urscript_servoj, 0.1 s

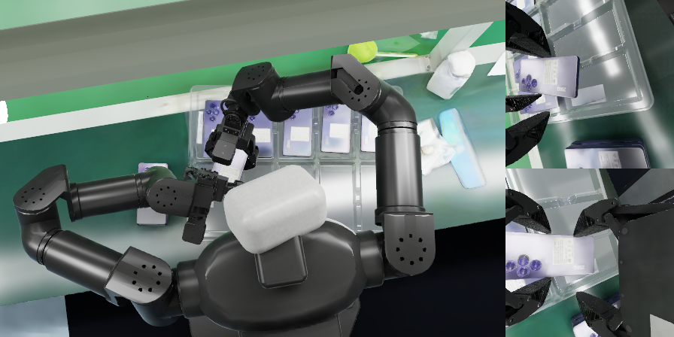R joints -93 -10 126 -87 -29 -3 52, 298 60 70, -37 19 -91, 47 88 0, 78. L joints -72 56 -107 -137 -62 -20 -67, 267 95 89, 28 -14 -95, 43 90 -1, 92. Camera 11 47 1700, 16 -3 -99, -17 -99 0
servoj([-1.6209, -0.1770, 2.1927, -1.5198, -0.5019, -0.0597, 0.9064]) # right
rq_move(39) # right
servoj([-1.2484, 0.9847, -1.8638, -2.3935, -1.0893, -0.3438, -1.1756]) # left
rq_move(0) # left

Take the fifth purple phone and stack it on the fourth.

rq_move(77) # right
servoj([-1.2648, 0.9035, -1.8755, -2.3744, -1.0657, -0.3385, -1.2045]) # left
rq_move(1) # left
